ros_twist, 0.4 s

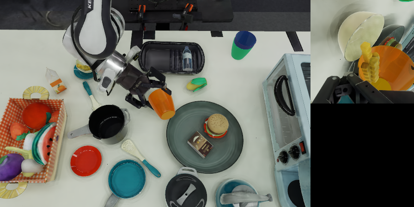R 622 -27 82, 35 78 -51, -32 62 72, 76. Camera 972 -54 749, -45 0 -89, 1 100 0

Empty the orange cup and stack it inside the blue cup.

twist: {linear: {x: 0.016, y: 0.009, z: -0.005}, angular: {x: -0.12, y: 0.32, z: 0.01}}
gripper: {position: 0.036}
